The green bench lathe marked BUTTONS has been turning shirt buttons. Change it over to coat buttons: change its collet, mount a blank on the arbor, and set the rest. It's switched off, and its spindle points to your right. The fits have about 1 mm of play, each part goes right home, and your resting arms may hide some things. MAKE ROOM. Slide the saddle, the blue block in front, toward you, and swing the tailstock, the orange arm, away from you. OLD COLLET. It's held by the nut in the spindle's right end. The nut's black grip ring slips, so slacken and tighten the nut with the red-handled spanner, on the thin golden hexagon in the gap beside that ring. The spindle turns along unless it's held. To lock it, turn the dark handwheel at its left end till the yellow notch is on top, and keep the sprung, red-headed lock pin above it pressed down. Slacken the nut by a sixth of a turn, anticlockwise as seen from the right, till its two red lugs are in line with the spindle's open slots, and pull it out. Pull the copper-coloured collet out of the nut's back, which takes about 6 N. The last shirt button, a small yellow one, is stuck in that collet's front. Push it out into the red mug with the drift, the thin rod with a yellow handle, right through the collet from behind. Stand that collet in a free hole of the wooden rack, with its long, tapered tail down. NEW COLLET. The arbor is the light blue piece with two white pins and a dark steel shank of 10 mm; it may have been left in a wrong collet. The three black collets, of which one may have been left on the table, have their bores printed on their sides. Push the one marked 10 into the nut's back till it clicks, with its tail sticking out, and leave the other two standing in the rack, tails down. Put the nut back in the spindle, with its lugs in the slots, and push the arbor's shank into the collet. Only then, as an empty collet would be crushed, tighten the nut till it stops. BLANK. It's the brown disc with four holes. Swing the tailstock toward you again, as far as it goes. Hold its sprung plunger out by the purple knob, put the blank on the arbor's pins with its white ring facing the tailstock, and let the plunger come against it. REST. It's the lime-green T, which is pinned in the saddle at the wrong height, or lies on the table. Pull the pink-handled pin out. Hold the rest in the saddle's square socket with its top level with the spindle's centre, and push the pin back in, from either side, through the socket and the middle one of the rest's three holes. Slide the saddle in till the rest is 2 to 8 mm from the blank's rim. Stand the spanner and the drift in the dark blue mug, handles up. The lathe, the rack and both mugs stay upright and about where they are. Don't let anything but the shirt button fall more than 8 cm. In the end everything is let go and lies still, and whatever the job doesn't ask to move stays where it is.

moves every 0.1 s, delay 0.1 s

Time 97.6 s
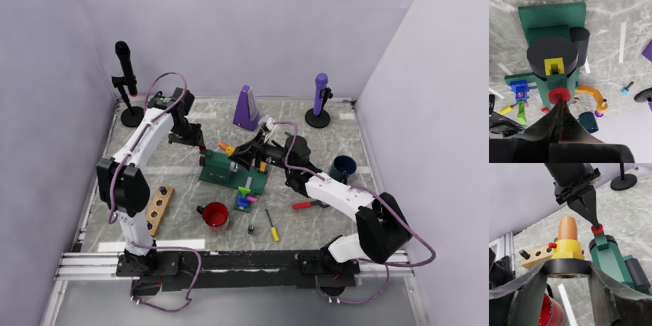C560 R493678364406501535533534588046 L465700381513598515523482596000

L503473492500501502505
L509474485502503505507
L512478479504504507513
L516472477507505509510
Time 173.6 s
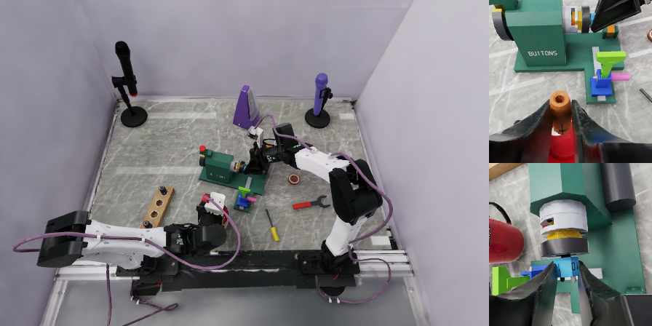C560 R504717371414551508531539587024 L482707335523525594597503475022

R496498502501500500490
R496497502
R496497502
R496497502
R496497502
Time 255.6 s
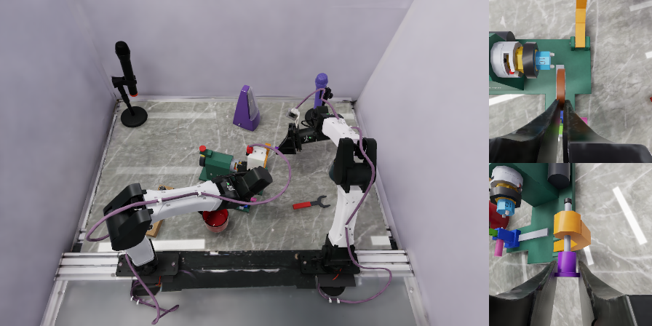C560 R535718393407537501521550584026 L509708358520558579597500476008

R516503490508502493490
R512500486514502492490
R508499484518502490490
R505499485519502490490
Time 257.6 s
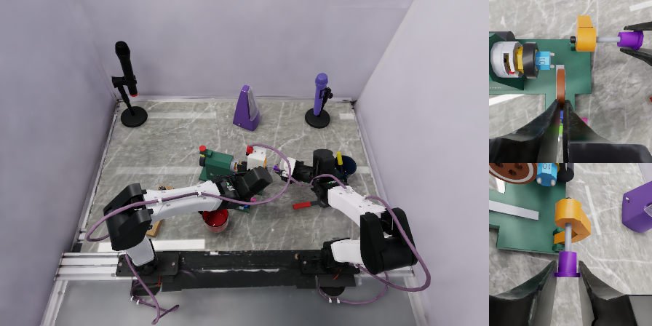C560 R532713369418537543520449583026 L509708358520558579597500476008

R506513494508505496490
R506514493510505496490
R507512496506505496490
R507512497505505496490
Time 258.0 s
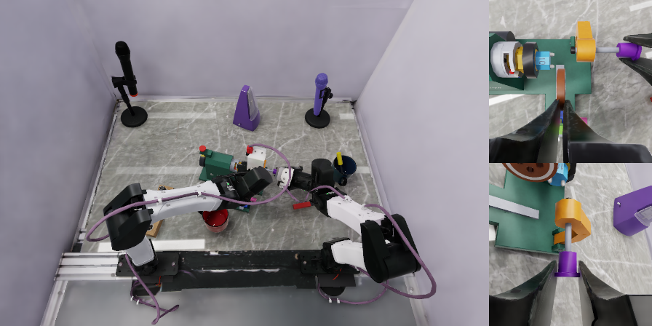C560 R532714366419534548519438576026 L509708358520558579597500476008

R507513497505505496490
R506514495508505496490
R506514495508505496490
R507512498505505497490
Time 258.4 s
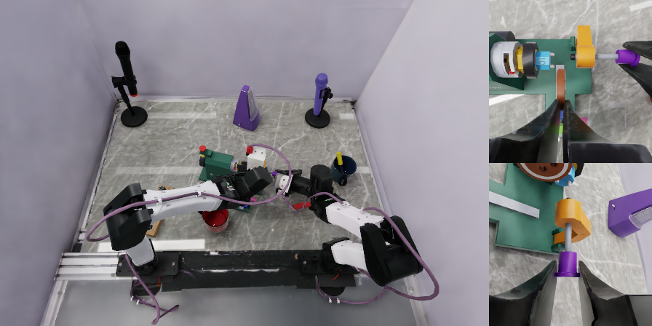C560 R531715365420531550517431570026 L509708358520558579597500476008

R507511500501505498490
R507510501499505498490
R507510501499504498490
R507510501499504498490
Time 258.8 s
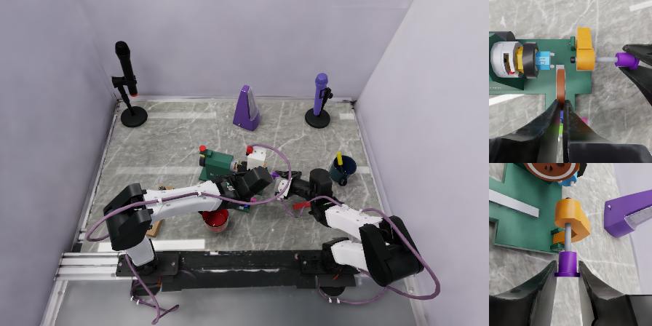C560 R531716364420530552517428568026 L509708358519558579597501476008

R508510501499504498490
R507510501499504498490
R507510501499504498490
R507510501499504498490 L501501504497500501492
R507510501499504498490 L501503509493500501492
R507510501499504498490 L502504513490500502492
R507510501499504498490 L506505515489501501493
R507510501499504498490 L508510511491502501492
R507510501499504498490 L507514507493503501492
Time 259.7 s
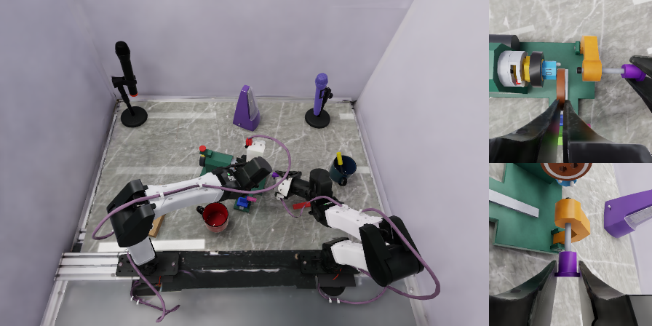C560 R531716364420530552517428568026 L508707363517563575598500478008

R507510501499504498490 L508515506495503501492
R507510501499504498490 L509512508497503500492
R507510501499504498490 L509509508
R507510501499504498490 L510505509
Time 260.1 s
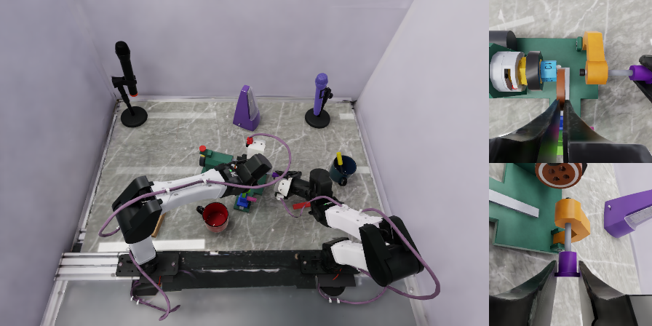C560 R531716364420530552517428568026 L508712364517567572597501477008

R507510501499504498490 L510506511
R507510501499504498490 L509507513
R507510501499504498490 L509505512
R507510501499504498490 L508502511
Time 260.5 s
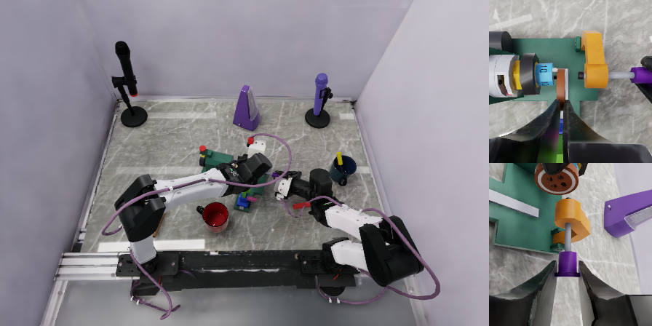C560 R531716364420530552517428568026 L509714365518568571597501475008

R507510501499504498490 L508501510
R507510501499504498490 L508500509
R507510501499504498490 L507500508
R507510501499504498490 L507500507
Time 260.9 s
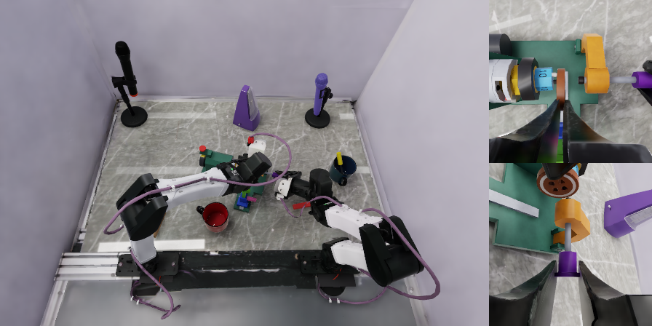C560 R531716364420530552517428568026 L509715366518568571597501475008

R507510501499504498490 L507499507
R507510501499504498490 L507499507
R507510501499504498490 L507499506
R507510501499504498490 L507499505
R507510501499504498490 L506498503
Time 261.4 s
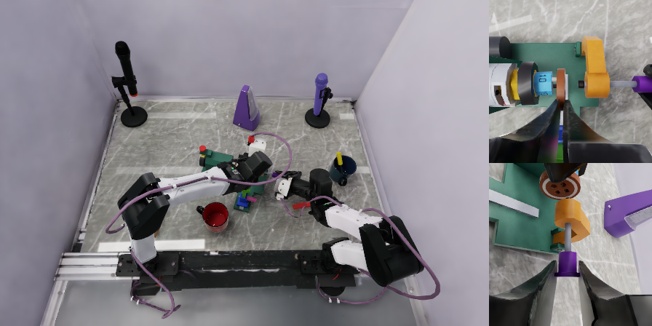C560 R531716364420530552517428568026 L509715367518568571597501476008

R507510501499504498490 L505497501
R507510501499504498490 L503498500
R507510501499504498490
R507510501499504498490
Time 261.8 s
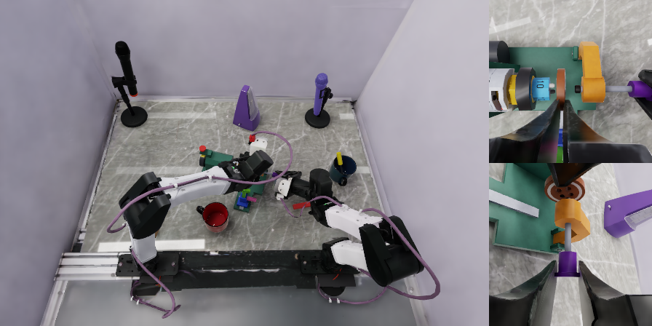C560 R531716364420530552517428568026 L510715368518567572597500475008

R507510501499504498490
R507510501499504498490
R507510501499504498490 L500498498
R507510501499504498490 L501495497500499501492
R507510501499504498490 L500492496
R507510501499504498490 L500490494
R507510501499504498490 L496491492
R507510501499504498490 L494491491
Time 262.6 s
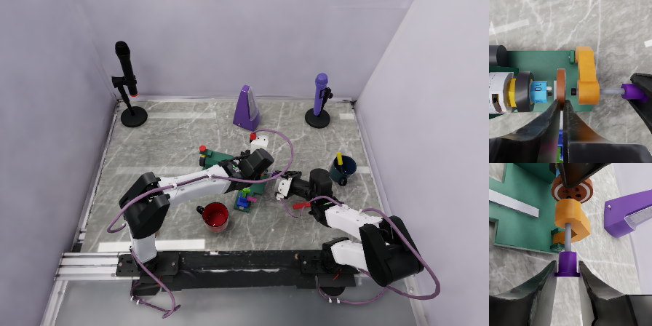C560 R531716364420530552517428568026 L511712369519567572597498475008

R507510501499504498490 L494488489
R507510501499504498490 L494484489
R507510501499504498490 L494482489
R507510501499504498490 L493479490
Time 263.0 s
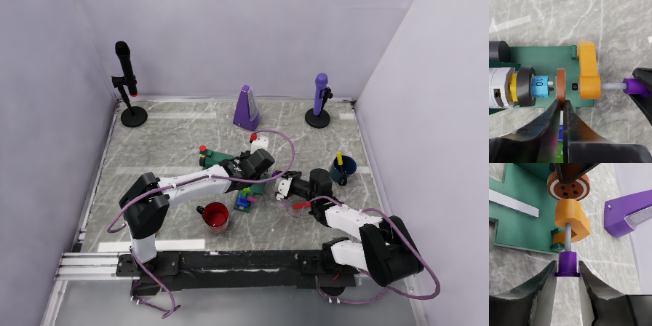C560 R531716364420530552517428568026 L511712367518568571597500475008

R507510501499504498490 L492480492
R507510501499504498490 L491482494
R507510501499504498490 L490486495
R507510501499504498490 L489489495
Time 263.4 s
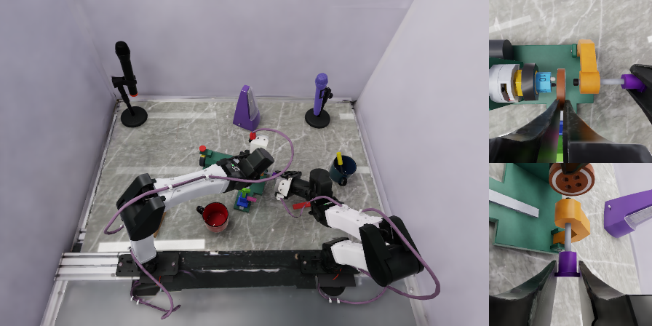C560 R531716364420530552517428568026 L510710367519568571597500475008

R507510501499504498490 L490491495
R507510501499504498490 L491493495
R507510501499504498490 L491495494
R507510501499504498490 L491496494
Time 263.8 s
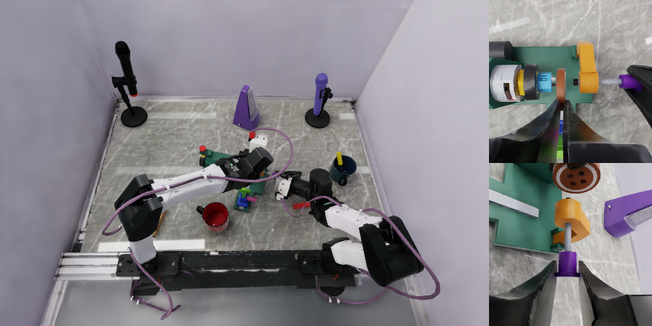C560 R531716364420530552517428568026 L510708367519567571597499475008

R507510501499504498490 L491496494
R507510501499504498490 L491497495
R507510501499504498490 L492500496
R507510501499504498490 L494504498
R507510501499504498490 L496506499
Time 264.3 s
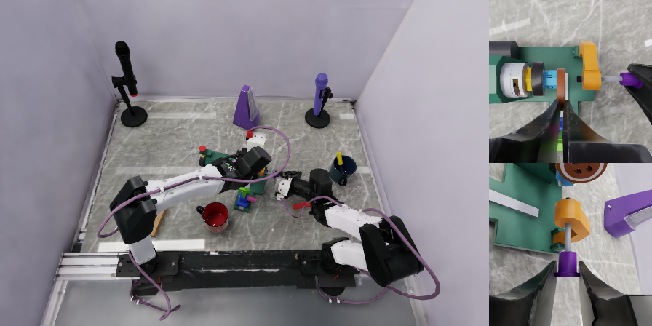C560 R531716364420530552517428568026 L508706366519567572597499476008

R507510501499504498490 L499505499
R507510501499504498490 L500504500
R507510501499504498490 L500503500
R507510501499504498490 L501503500
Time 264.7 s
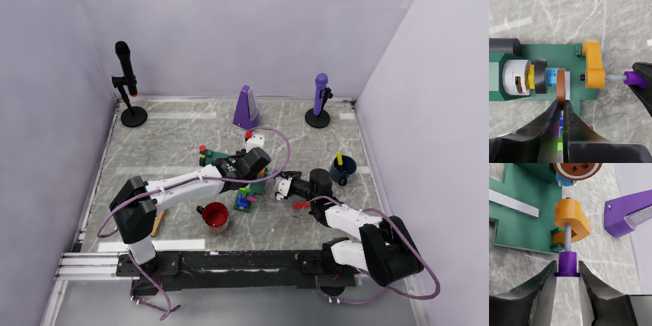C560 R531716364420530552517428568026 L507706366518567572597500477008

R507510501499504498490 L501503500
R507510501499504498490 L501503500
R507510501499504498490 L500503500
R507510501499504498490 L500502500
R507510501499504498490 L500502500
R507510501499504498490 L500502501
R507510501499504498490
R507510501499504498490
R507510501499504498490
R507510501499504498490
R507510501499504498490
R507510501499504498490
R507510501499504498490
R507510501499504498490
R507510501499504498490 L501498500
R507510501499504498490 L501497500
R507510501499504498490 L501497500
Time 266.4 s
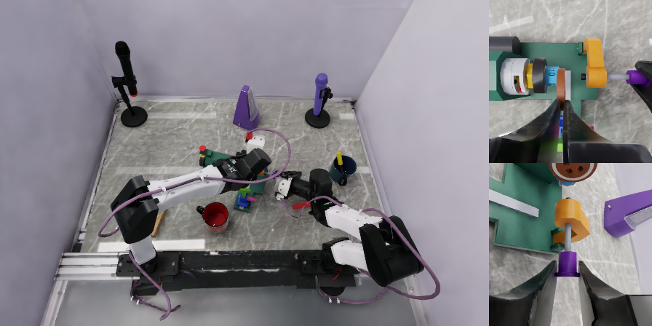C560 R531716364420530552517428568026 L507708365517568572597501476008

R507510501499504498490 L501497501
R507510501499504498490 L501497502
R507510501499504498490 L501497504
R507510501499504498490 L502497504
R507510501499504498490 L503498505500502500492
R507510501499504498490 L503498506
R507510501499504498490 L503498507
R507510501499504498490 L503498507
R507510501499504498490 L503498508
R507510501499504498490 L503498508
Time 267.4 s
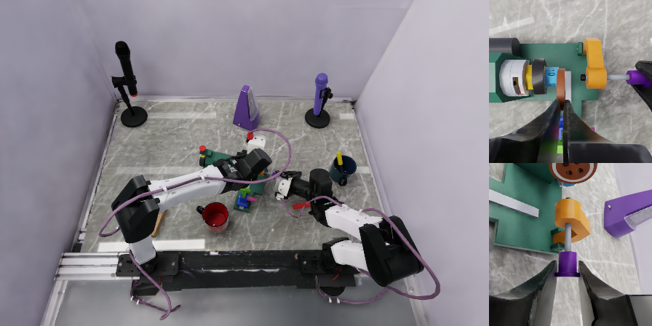C560 R531716364420530552517428568026 L508708366517567572597501475008

R507510501499504498490 L502497508
R507510501499504498490 L502496508
R507510501499504498490 L503494507
R507510501499504498490 L503494507
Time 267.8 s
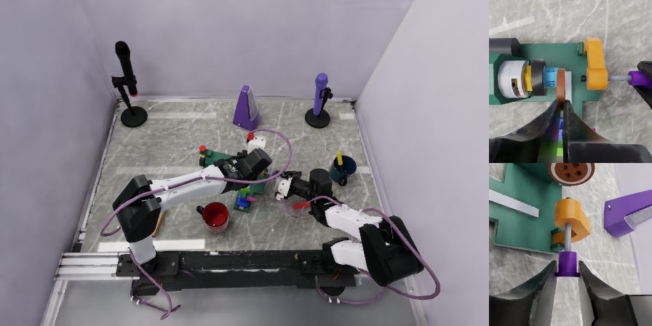C560 R531716364420530552517428568026 L508709366517568572597502475008

R507510501499504498490 L502494507
R507510501499504498490 L502494506
R507510501499504498490 L502495504
R507510501499504498490 L502497501
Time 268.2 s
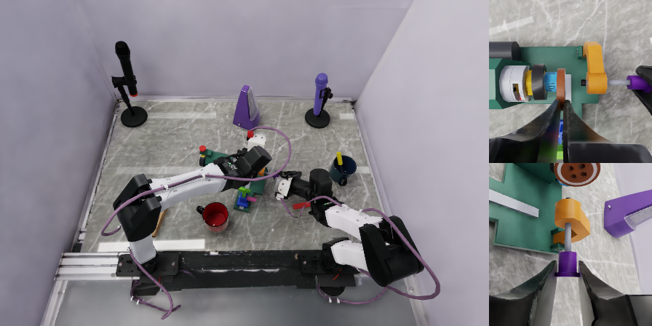C560 R531716364420530552517428568026 L508708368518568571597501475008

R507510501499504498490
R507510501499504498490 L501500498
R507510501499504498490 L501500498
R507510501499504498490 L501500498
R507510501499504498490 L501500498
R507510501499504498490
R507510501499504498490
R507510501499504498490
R507510501499504498490 L503500498
R507510501499504498490 L506500497
R507510501499504498490 L508500497500499499492
R507510501499504498490 L509500498
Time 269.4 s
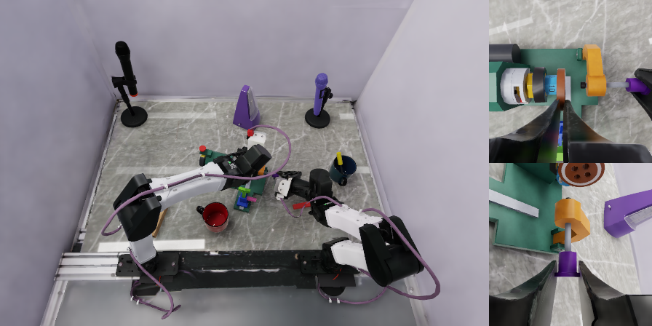C560 R531716364420530552517428568026 L508707368518568571597501475008

R507510501499504498490 L508504497
R507510501499504498490 L505506498
R507510501499504498490 L503508500
R507510501499504498490 L502509501502498499492
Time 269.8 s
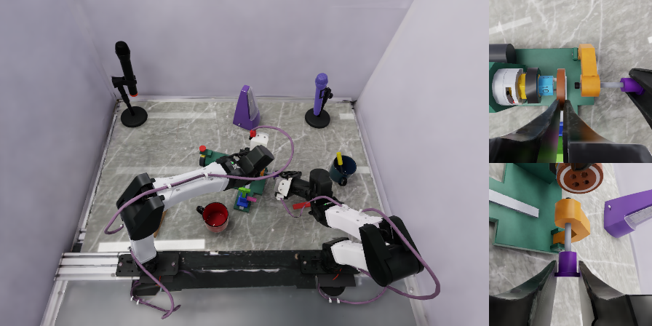C560 R531716364420530552517428568026 L510708368518568571597501475008

R507510501499504498490 L502511502502498498492
R507510501499504498490 L502513502502498498492
R507510501499504498490 L501516501
R507510501499504498490 L500517501
